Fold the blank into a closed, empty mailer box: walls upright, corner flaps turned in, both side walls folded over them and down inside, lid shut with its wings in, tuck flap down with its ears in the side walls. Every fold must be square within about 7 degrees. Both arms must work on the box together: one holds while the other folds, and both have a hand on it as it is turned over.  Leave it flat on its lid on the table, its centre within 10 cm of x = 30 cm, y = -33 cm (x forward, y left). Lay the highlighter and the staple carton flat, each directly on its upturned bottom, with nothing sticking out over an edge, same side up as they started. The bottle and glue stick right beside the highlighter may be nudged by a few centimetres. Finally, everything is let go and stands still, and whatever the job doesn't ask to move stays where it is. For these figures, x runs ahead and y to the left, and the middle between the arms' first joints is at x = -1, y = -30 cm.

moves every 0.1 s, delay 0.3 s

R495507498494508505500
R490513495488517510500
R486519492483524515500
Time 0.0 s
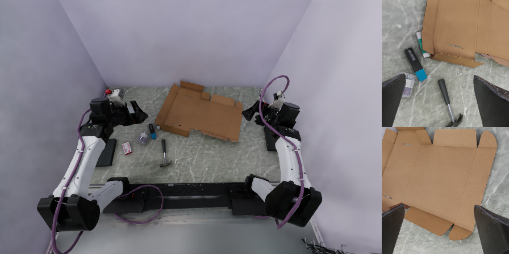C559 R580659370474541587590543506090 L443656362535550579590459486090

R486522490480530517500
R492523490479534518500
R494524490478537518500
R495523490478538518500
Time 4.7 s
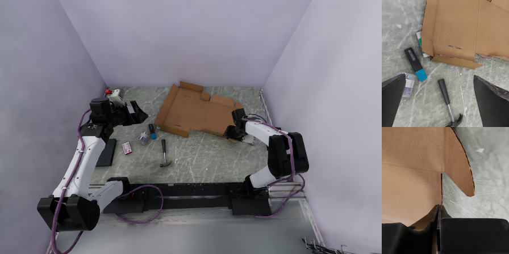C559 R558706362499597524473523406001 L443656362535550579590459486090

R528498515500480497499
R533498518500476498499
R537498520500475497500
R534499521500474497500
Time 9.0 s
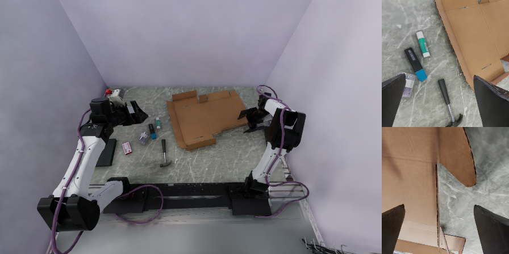C559 R585707380487598515530518406090 L443656362535550579590459486090

R457492492507503495500
R467494495507504496500
R468494496507505496500
R467493497508505495500
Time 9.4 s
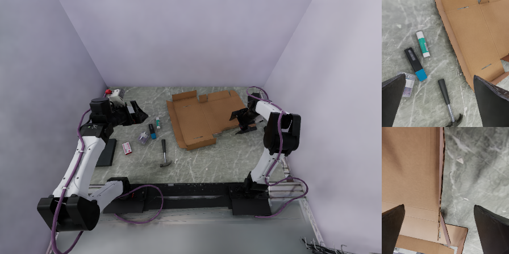C559 R569705376490598517533519408090 L443656362535550579590459486090

R471493497507505496500
R466493495507503496500
R466493495507504496500
R472495495507505496500
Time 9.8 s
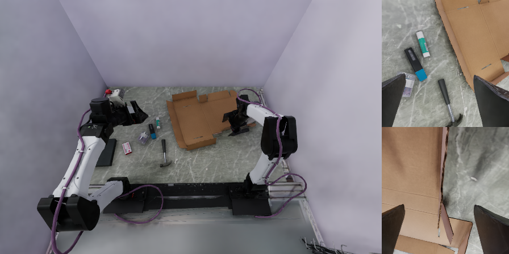C559 R560705373494598519535520408090 L443656362535550579590459486090

R481495504506505497500
R491495514505505499500
R499494522504506500500
R498495527504505500500
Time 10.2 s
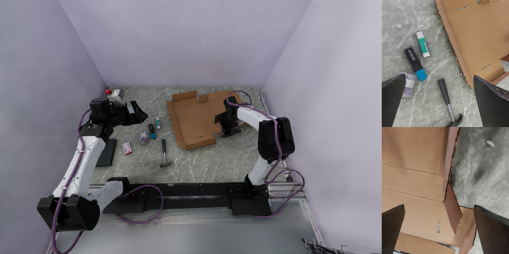C559 R547704370498597522538521410090 L443656362535550579590459486090

R498500524502504500500
R499503521500504500500
R500503514500503500500
R502501508500503500500
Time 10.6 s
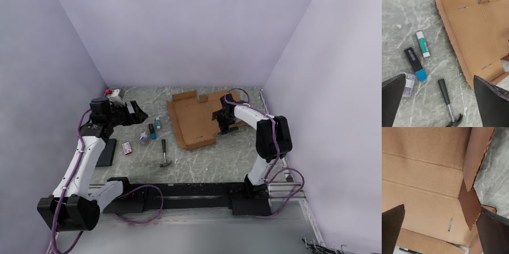C559 R545702376498596526537525410090 L443656362535550579590459486090

R506499491500503500500
R510496479500503500500
R521496473500503499500
R529491475501503500500
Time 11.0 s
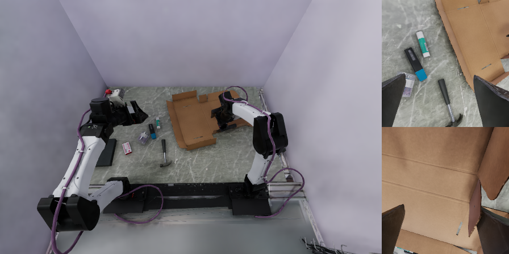C559 R544703380498596526536525410090 L443656362535550579590459486090

R536488485503503500500
R538492489503502500500
R526497491
R521500494503501493500
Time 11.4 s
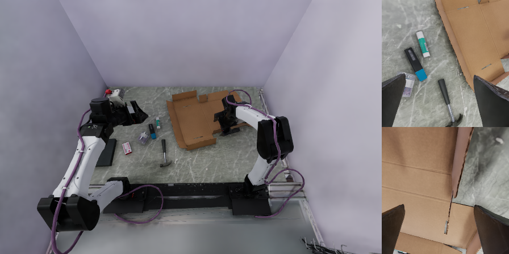C559 R550702373500597524534523409090 L443656362535550579590459486090

R518499499506504488500
R516499500506504487500
R518499503507507484500
R517500506508509483500
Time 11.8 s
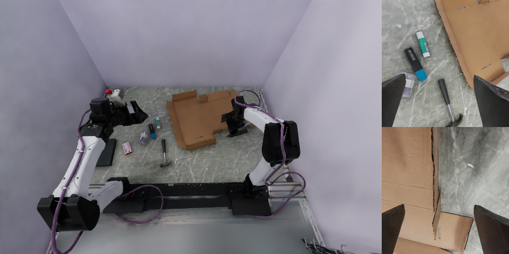C559 R559702371504597524531522408090 L443656362535550579590459486090

R517501506508510484500
R513504505507508488500
R511507504506507493500
R508509504504505495500
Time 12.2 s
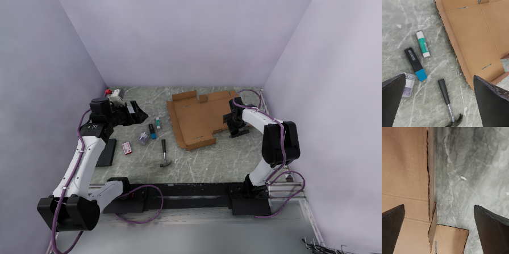C559 R563703371518595527532520407090 L443656362535550579590459486090

R506511503503504497500
R504512503503503497500
R503513502502503498500
R503511500502503498500
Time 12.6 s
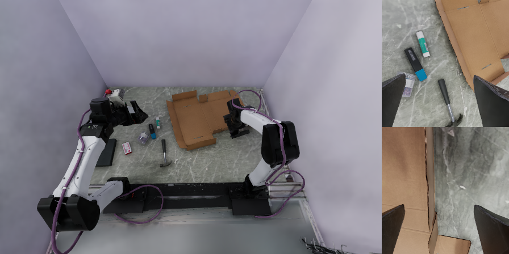C559 R566704372526592530529522407090 L443656362535550579590459486090

R502508500502503498500
R502506500502503499500
R502505499
R502506499
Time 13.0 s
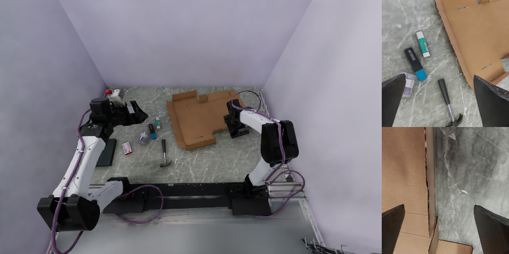C559 R566705373527592530529522407090 L443656362535550579590459486090

R502505499
R501502500
hold
hold
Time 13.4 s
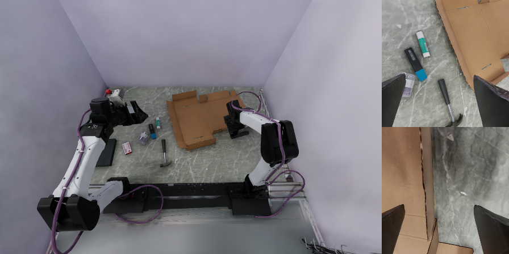C559 R566706373527591530528523407090 L443656362535550579590459486090

hold
hold
hold
R500499500499499500460 L506504505499501502479
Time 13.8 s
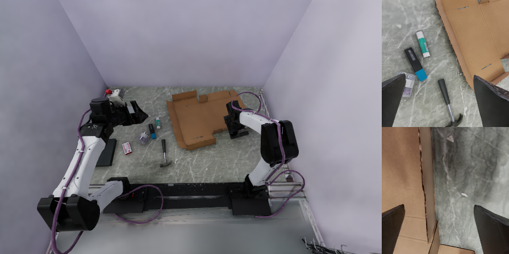C559 R566707373528591531527524407090 L443656362535550579590459486090

R500498502499499500460 L512509510497501504479
R499497503499499500460 L517512515496502505485
R499496504499499500460 L517510519497501506500
R498494505499499500460 L514503522499500507500
R498492506500499500468 L514497524501499507500
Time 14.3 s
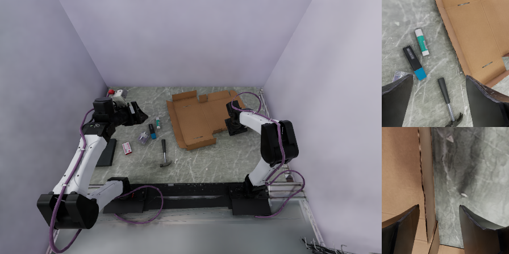C559 R566707373528591531527524407049 L445659362536554576591461485070

R498492506500499500489 L515496525502499507500
R498494503 L515498524501499506500
R509495507499492499500 L515500524501499506500
R520494511499485499500 L516499525501499506500
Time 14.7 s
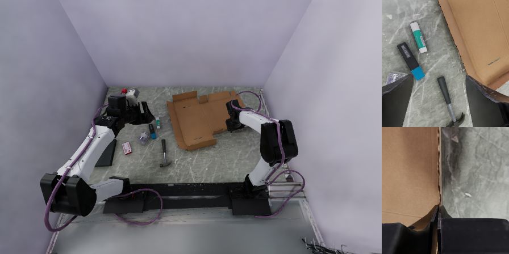C559 R566706374528591532527524407002 L452666367534563570593467485070

R528494516499479499499 L516499525501499506500
R531494518499474500499 L517499525501499506500
R525494520500471500499 L516500525500499505500
R518495523501468501499 L517502523500499505500
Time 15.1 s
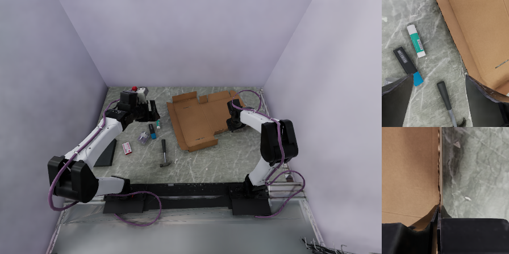C559 R569706375528591532531523408001 L457670371531567567595472484070

R512494525502467501499 L517503522499500505500
R510494527502467502499 L517504520498500506500
R506494528502467502499 L517504520498500506500
R503494528502467502499 L516505520497500507500
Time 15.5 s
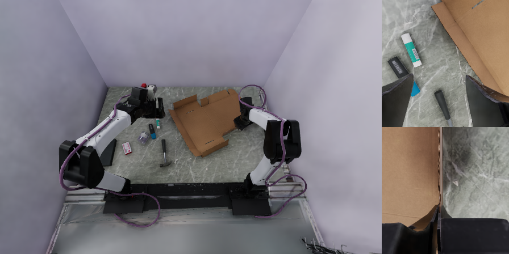C559 R580706379522591535551520416002 L463673378528571564596478482070

R498494529502467502499 L516507518497500507500
R494494529502467502499 L516508517496500507500
R489494531502467502499 L515509516496500507500
R486493530502467503499 L515508516496500507500
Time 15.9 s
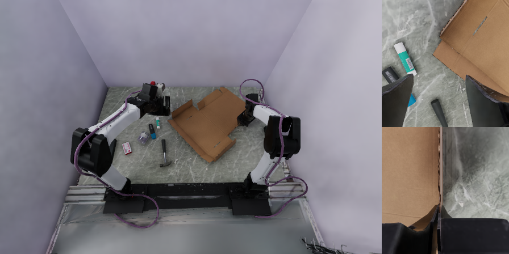C559 R583706385514591538568520429002 L469676383526575561597482481070

R480493531502468503499 L515508516496500508500
R474493532501468503499 L515508515496500508500
R467493534501469503499 L515509514496500508500
R461493535501469503499 L513509513496500508500
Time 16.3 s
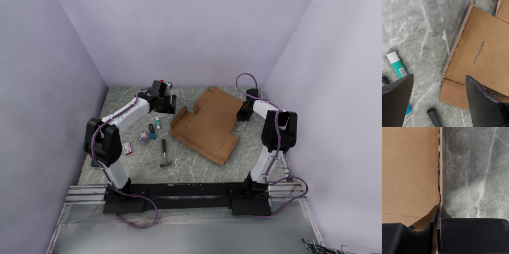C559 R581706395502591541585520452002 L475681389522579557597488480070

R465494525501475504499 L508506509497500506500
R464494523500477504499 L507505509497500506500
R465494521500480504499 L506505508497500506500
R464494524500480504499 L508503510497500506500
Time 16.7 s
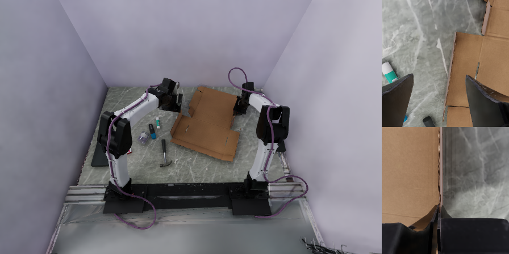C559 R575706405495591541594519470002 L481684393518582554597492479070

R463495519500482504499 L508505507497500506500
R467494514499484505499 L505504504497500505500
R472495509499487505499 L503503502497500505500
R476495507499489505499 L501501502498500504500
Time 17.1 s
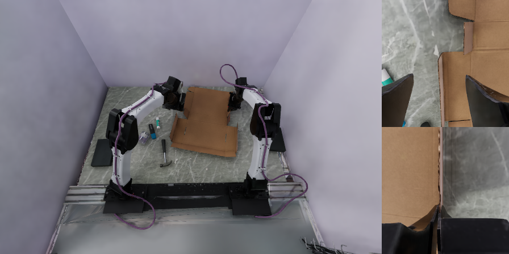C559 R567706412489591540597518485002 L484687397515584552598495479070

R478495504499490505499 L501499503499500504500
R480495504499490505499 L501500501499500503500
R480495504499491505499 L501499501499500503500
R481494503499491505499 L501499502499500503500
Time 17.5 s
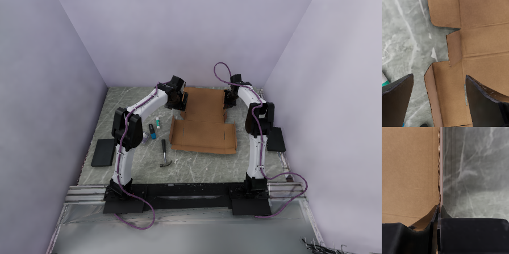C559 R561706416486591538598518493001 L485688398513586549598497478070

R481494503500491505499 L501499502500500503500
R482494502500492505499 L501499502
R484495501500493505499
R487494501500493505499
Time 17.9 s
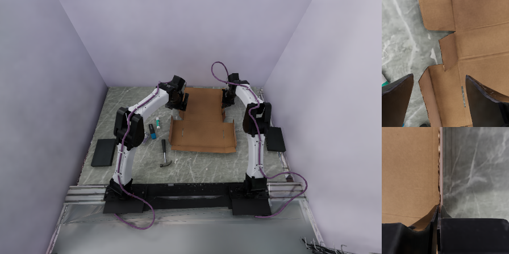C559 R558706418485592537598518497001 L486689399513587548598498478070

R489494500500494505499 L499498501
R489494500500494505499 L499498501
R489495500500494505499 L499498501
R490494500500494505499
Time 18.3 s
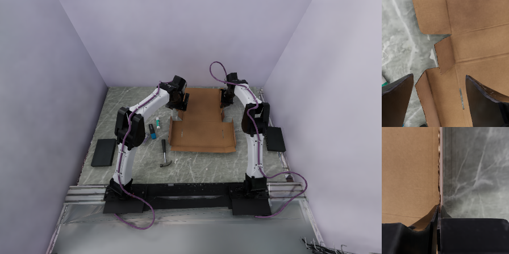C559 R557706419484592537598518498001 L487689399512587548598499478070

R490495500500495505499
R493496499500496504499
R495497499500498503499
R498498500
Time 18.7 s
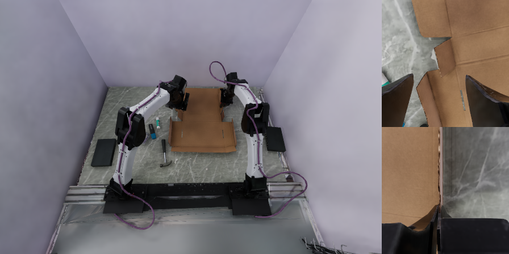C559 R556706419482591536598519501001 L486689399511587549598500478070

hold
hold
hold
hold
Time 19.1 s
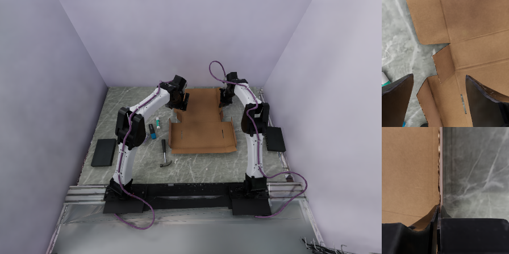C559 R554705418477591535597523504001 L486689399510587548598501478070

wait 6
L502514498
L504528495
L505541492
L505547489
L512531496
L518516503504499498500
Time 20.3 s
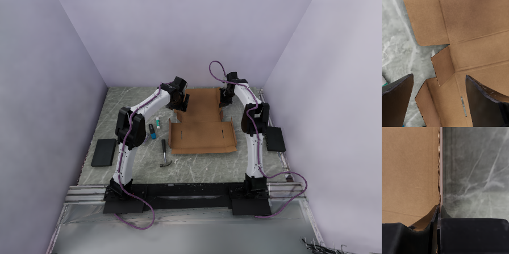C559 R554705418477591535597523504001 L486693398510587547597501477070

L524504507504498497500
L526501506503498497500
L527499506503497497500
L525497504502496498500
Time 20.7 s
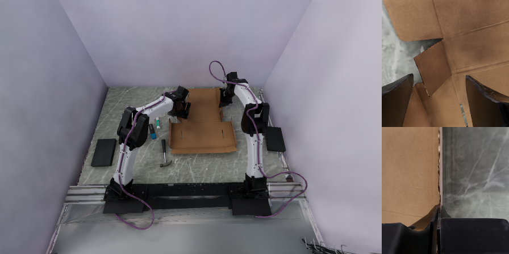C559 R554705418477591535597523504001 L489704394510589545597502475070

L516498502501496499500
L506500499499496500500
L491491497498496500500
L483479497498496500500
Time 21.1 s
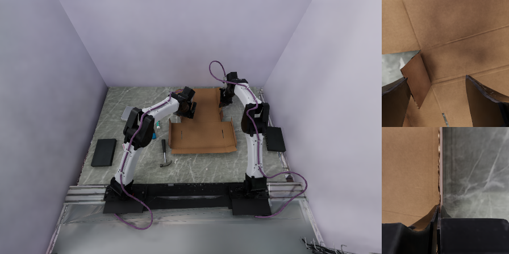C559 R554705418477591535597523504001 L499703397513586549597501474070

L488467491499496500500
L493455487500497499500
L502460475502497498500
L509467465503497497500
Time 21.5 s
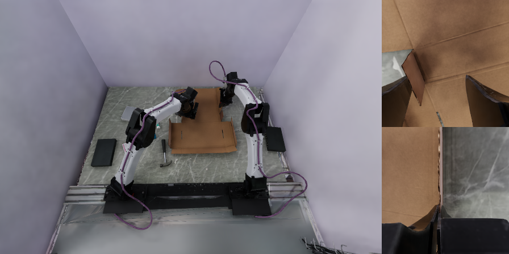C559 R554705418477591535597523504001 L499704395511588546597502474070

L512479460503497497500
L516491456503497497500
L516498460503496497500
L513499466504495497500
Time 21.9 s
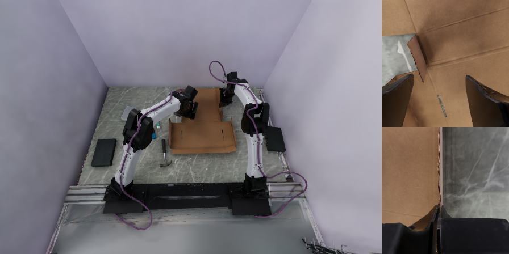C559 R554705418477591535597523504001 L499698389510589545597502475070

L511502475505495496500
L510507482506495495500
L505517492505494494500
L503525499505495495500
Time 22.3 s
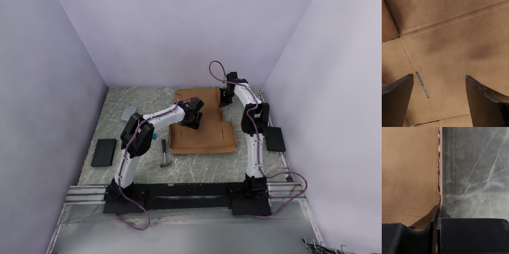C559 R554705418477591535597523504001 L505702373509590543596504472070

L502517505505495495500
L503512507505496495500
L501510506504496496500
L498513503502496498500
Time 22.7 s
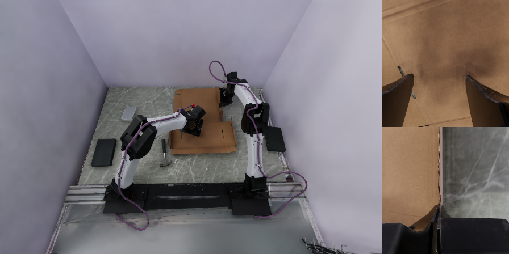C559 R554705418477591535597523504001 L506709369509589544596503474070

L497512500501496499500
L496510500501496500500
R498492498503500497499 L495510499500497500500
R498484495506499495499 L494510499500497500500
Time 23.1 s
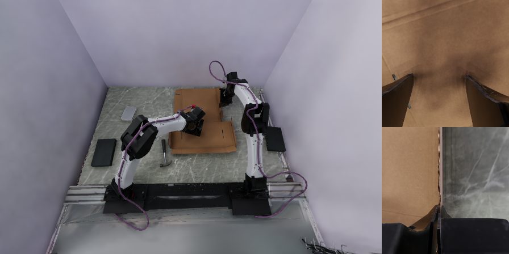C559 R554705418477591535597523504002 L507711371512587547597501474070

R497477491509500492499 L494509498500497501500
R497466488511500490499 L494509498499497501500
R497458487513500489499 L495507498
R497455484513500490499 L494507498499497501500
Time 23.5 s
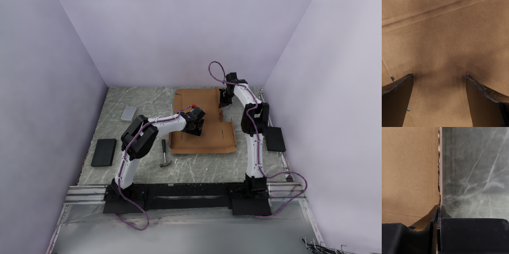C559 R554706418479591536598521504002 L508711371513587548597500475070

R497459479512500490499 L495507498
R497463475511501490499 L495507498
R497470473509501490499 L494507498
R498476473508501490499 L494507498
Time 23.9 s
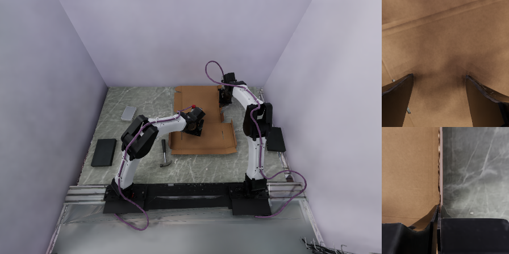C559 R553698414490588547600509505002 L508711371513587548597500475070

R498481476506501492499 L495507498
R498486478505501494499 L495507498
R498490480504500495499 L495507498
R498492480503500495499 L495507498
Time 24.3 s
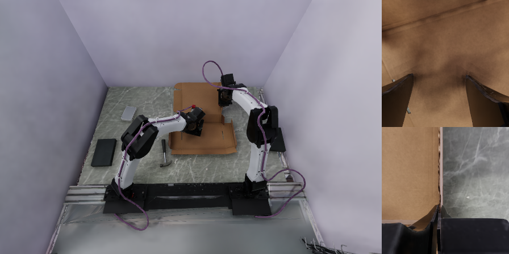C559 R553692409498584554600500504001 L508711371513587548597500475070

R497492480502500496499 L495507498
R497493479502500496499 L494507498
R497494480501499496499 L494507498
R499495482 L494507498
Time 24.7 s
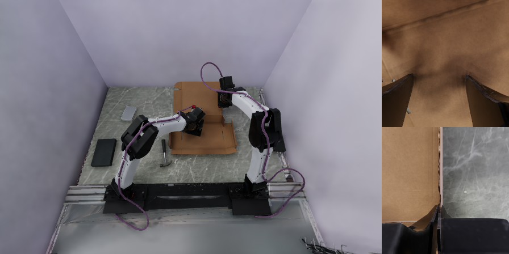C559 R553690406503581559600495502001 L508711371513587548597500475070

R500496485 L494507498
R500497486 L494507498
R500497486 L494507498
R500497487 L494507498
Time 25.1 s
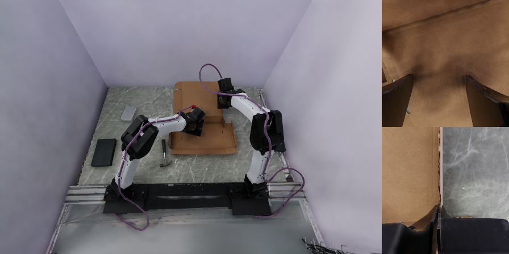C559 R553689404506579561600492501001 L508711371513587548597500475070

R500498487 L495507497
R500498487 L495507497
R500498488 L495507497
R499499490 L494507497
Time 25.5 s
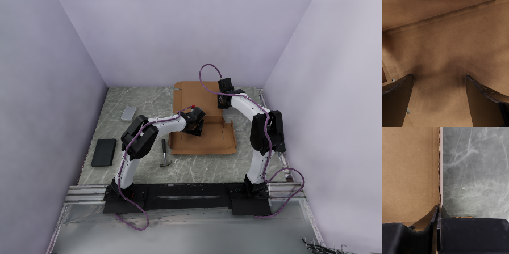C559 R553689404505579561600493501001 L508711371512586549597500476070

R500500493 L494507497
R500500495 L494507497
R500500497 L494507497
R500501498 L494507497
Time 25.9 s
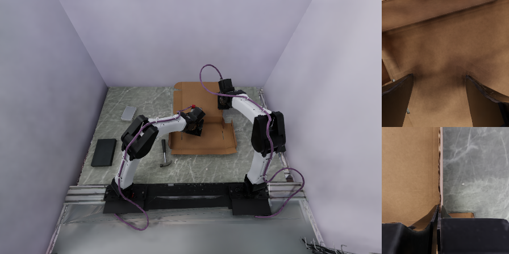C559 R553688402505579561600492501001 L508711371512586549597500476070

L494507497
L494507497
L494507497
R500501498 L494507497
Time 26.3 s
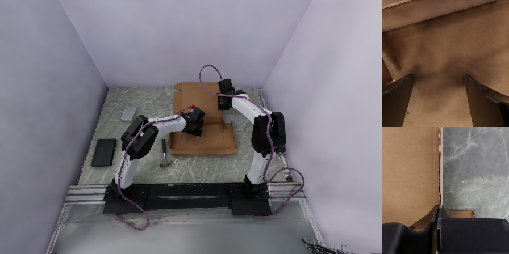C559 R553688401506580560600492501001 L508711371512586549597500476070

R500501497 L494507497
R500501495 L494507497
R500501494 L494507497
R500501494 L494507497
R500501494 L494507497
R500501496 L494507497
R500501498 L494507497
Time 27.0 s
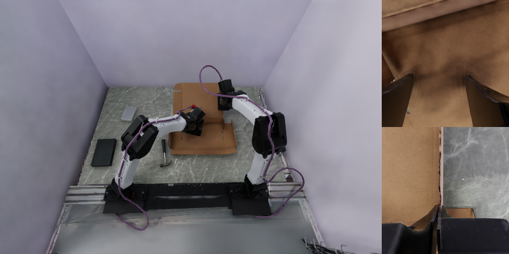C559 R553688400506580560600492502001 L508711371512586549597500476070

L494507497
L494507497
L494507497
L495507497
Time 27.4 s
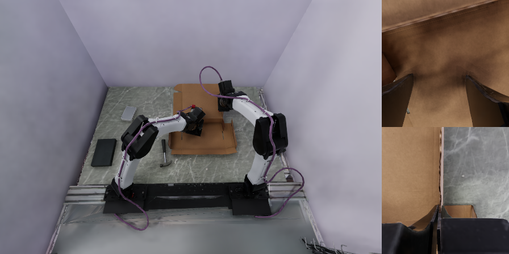C559 R553688398505580560600492502001 L508711371512586549597500476070

L494507497
L494507497
L494507497
L494507497
L494507497
L494507497
L494507497
L494507497
L494507497
L495507497
R500501501500500500540 L495507497
R500501501500500500540 L494507497
R500500502500502501540 L495507497
R503500503501504503532 L495507497
R503500503501505503528 L494507497
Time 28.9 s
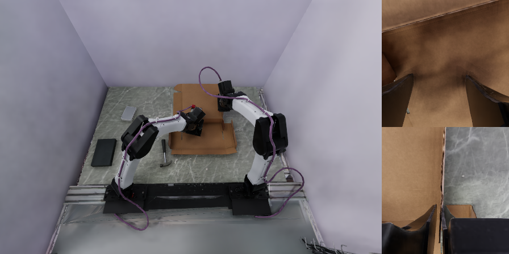C559 R552688398505580560599490505023 L508711371512586549597500476070

R502500503501504503517 L495507497
R501500503501504503500 L495507497
R501500503501503502500 L495507497
R501500503501503502500 L495507497
